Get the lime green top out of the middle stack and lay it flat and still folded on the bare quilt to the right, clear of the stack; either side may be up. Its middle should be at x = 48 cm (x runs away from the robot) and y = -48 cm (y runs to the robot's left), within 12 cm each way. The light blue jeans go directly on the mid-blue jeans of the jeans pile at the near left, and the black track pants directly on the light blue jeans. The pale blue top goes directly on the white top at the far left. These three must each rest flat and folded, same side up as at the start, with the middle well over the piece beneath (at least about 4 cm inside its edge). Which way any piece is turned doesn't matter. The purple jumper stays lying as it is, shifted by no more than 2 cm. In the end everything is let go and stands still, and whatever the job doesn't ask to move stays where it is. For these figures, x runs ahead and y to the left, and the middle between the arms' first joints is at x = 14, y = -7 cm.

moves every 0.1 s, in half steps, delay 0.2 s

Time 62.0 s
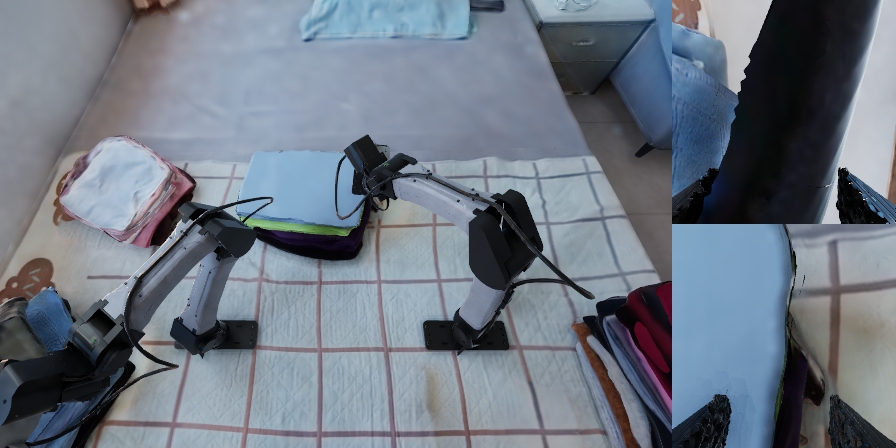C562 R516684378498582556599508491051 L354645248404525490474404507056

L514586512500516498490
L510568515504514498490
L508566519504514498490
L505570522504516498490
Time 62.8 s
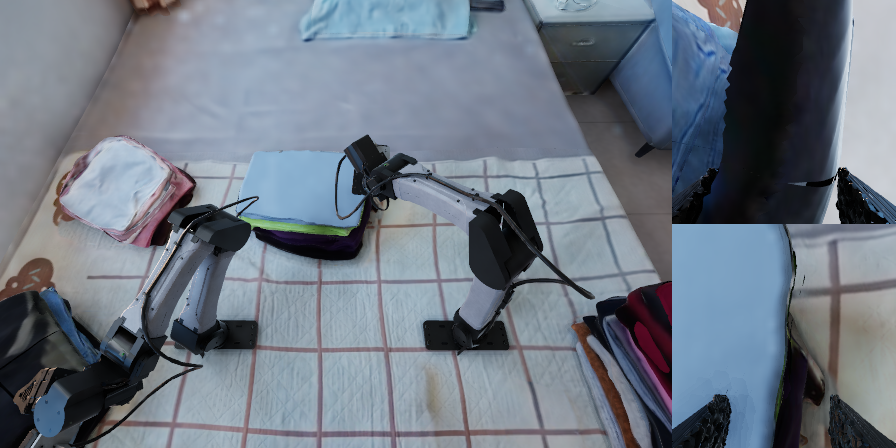C562 R516684378498582556599508491051 L357665247405528489471405513056

L501520520510512501490
L499516522512512500490
L499518522514512498490
L499516524514512498490
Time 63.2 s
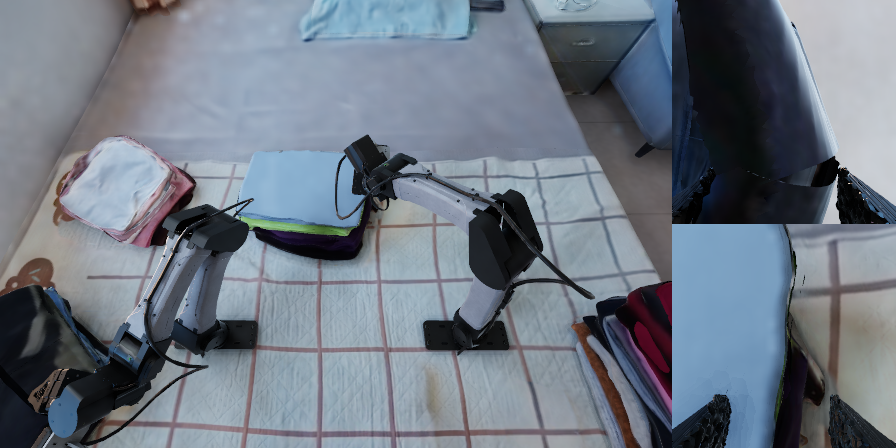C562 R516684378498582556599508491051 L357670247405529490470406514056

L499516522514510498515
L499514522514510498515
L504514520513510494529
L512522519514510486517
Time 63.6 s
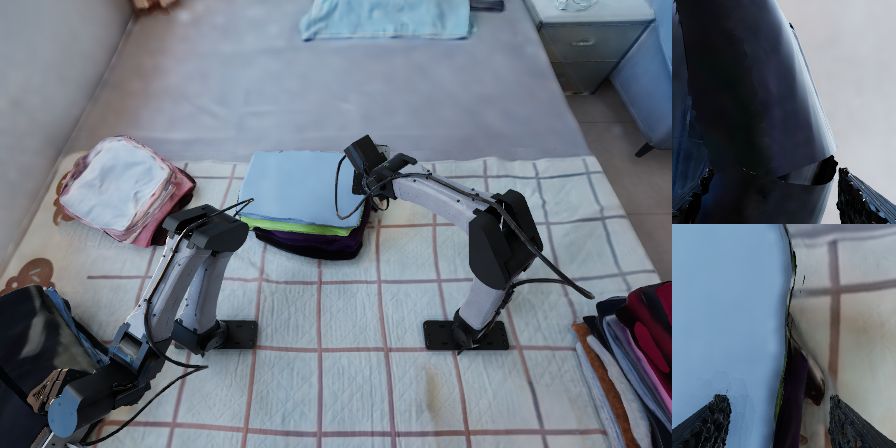C562 R516684378498582556599508491051 L357669246404527489472406517069

L537530507510508470507
L562536496506506455500
L582548492505504445500
L587566505512506438500
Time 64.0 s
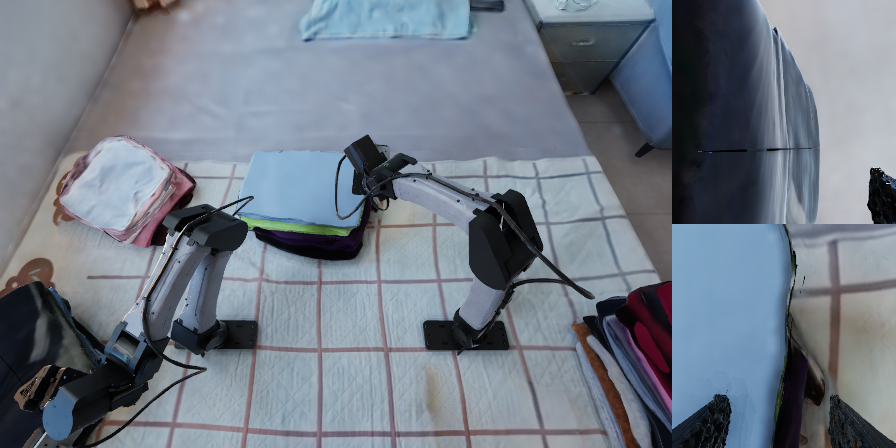C562 R516684378498583556599508491051 L359666245405529488469408524085

L576546527521508445500
L565518538530508452500
L548472548536508465500
L537444552541506475500
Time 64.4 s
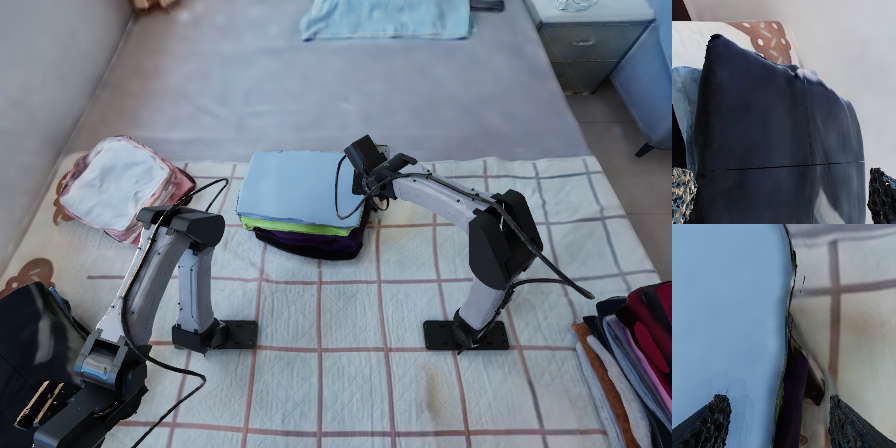C562 R516684378498583556599508491051 L370661236414547479448422536085

L527478557546504480500
L522522560550502484500
L519562558555500485500
L518564550553498485500
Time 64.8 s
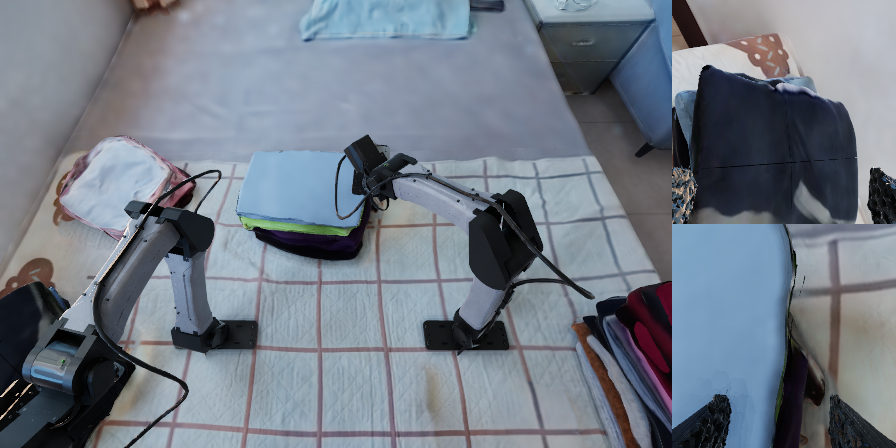C562 R516684378498583556599508491051 L372645236417550478445427542085

L516560544549498488500
L515558540547498488500
L513550541543498491500
L511546539539500491500
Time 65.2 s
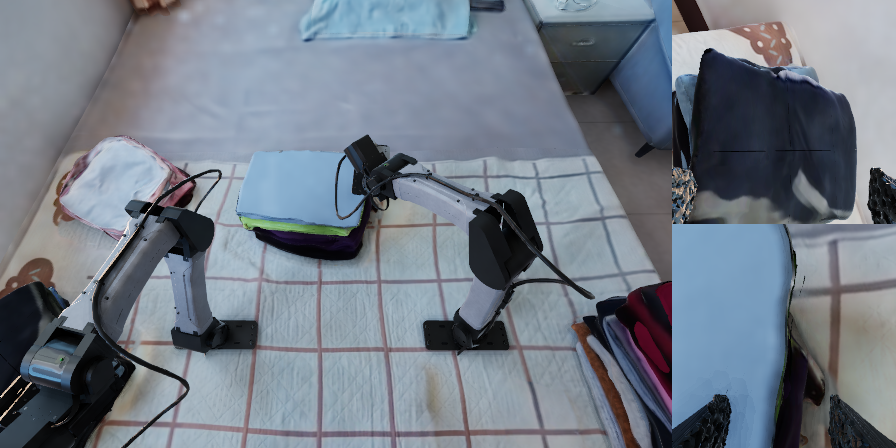C562 R516684378498583556599508491051 L373647237417553480444427538085

L509536539533500492500
L508528535528500495500
L508518531520500496500
L505512526516500498500
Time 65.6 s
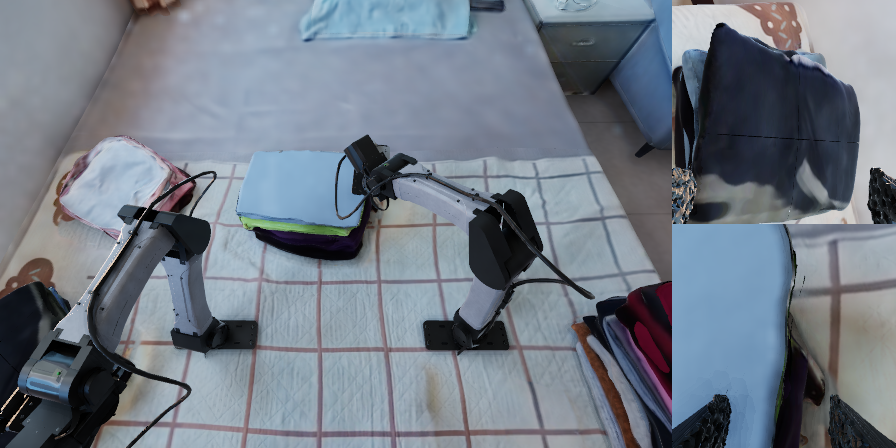C562 R516684378498583556599508491051 L374651239419557486442425530085

L502506520510500499500
L501502512506500499500
L501498506
L500496504
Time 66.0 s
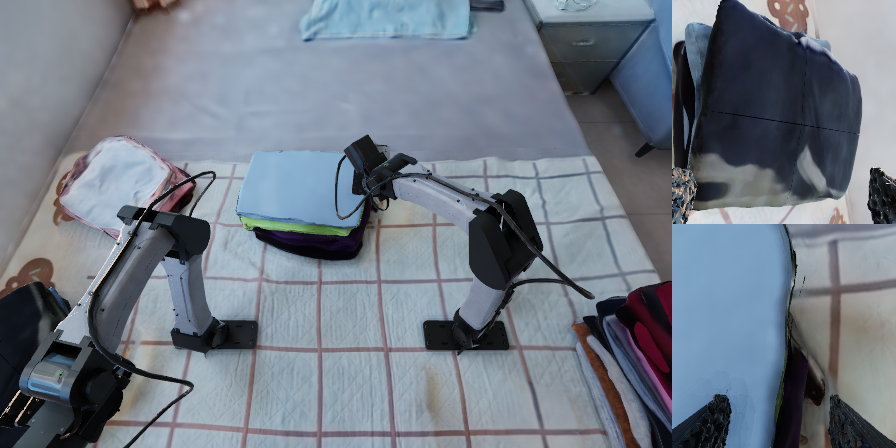C562 R516684378498583556599508491051 L374654241420559490440424524085

L500496500
L498496500
L498496498
L498496498
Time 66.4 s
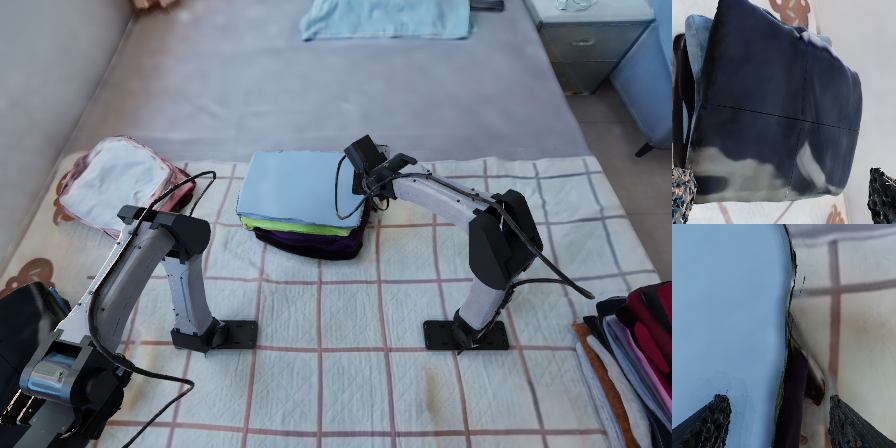C562 R516684378498583556599508491051 L375654242420560491440423523085

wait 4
L500498496
L498498498
L492498501498506502500
L483498506500512502500
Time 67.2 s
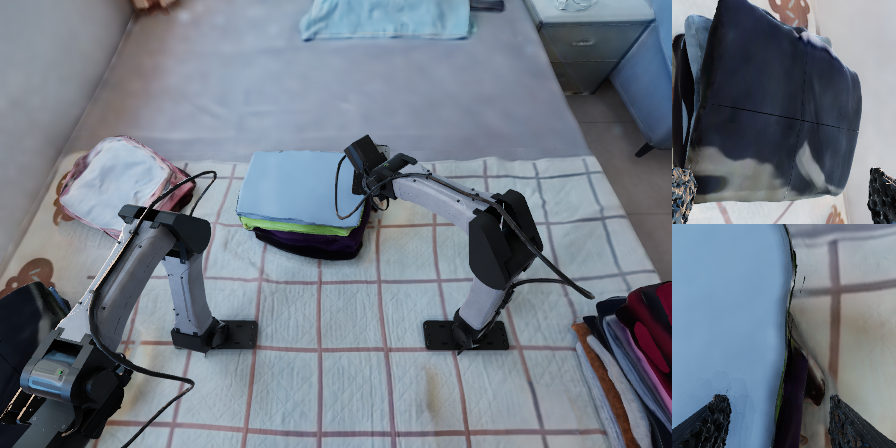C562 R516684378498583556599508491051 L375654242420560490440423523085

L471496512500520502500
L460494519500526504500
L453490524499532506500
L445486529499538508500
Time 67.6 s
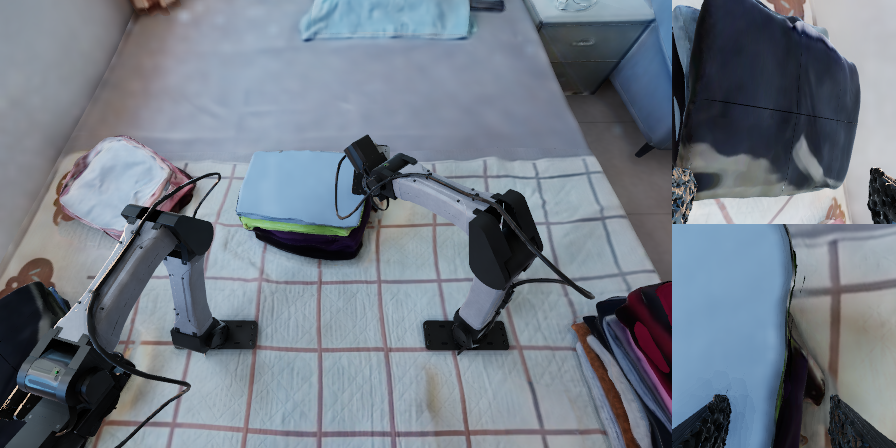C562 R516684378498583556599508491051 L372654245420560495441423526085

L436482536499544510500
L427478547500550512500
L423476560500556514500
L422478572502560514500
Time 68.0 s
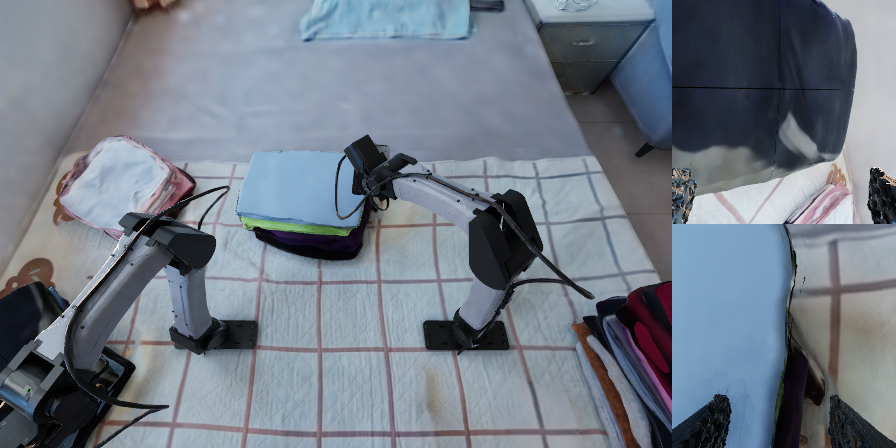C562 R516684378498583556599508491051 L364655251421560514447422534085

L422480584504564516500
L424482598506566515500
L427484612508568515500
L433484625510570515500
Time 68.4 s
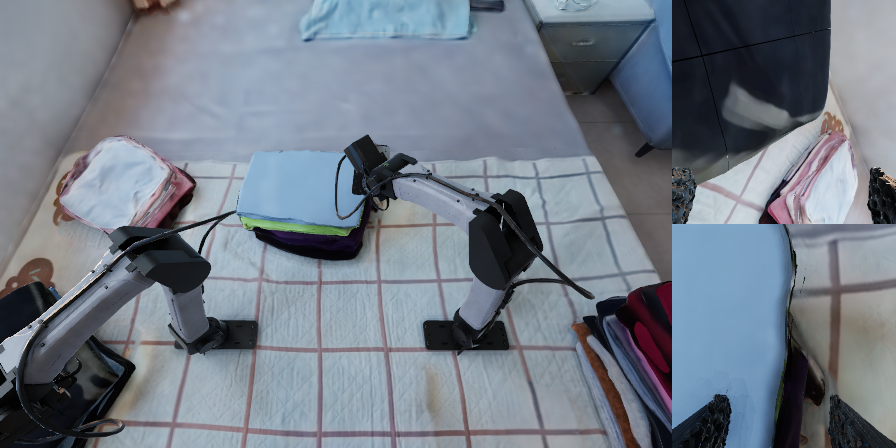C562 R516684378498583556599508491051 L353655263429558540461420546085

L440486636512572515500
L452490649514574514500
L466494660516574512500
L481496670518574512500
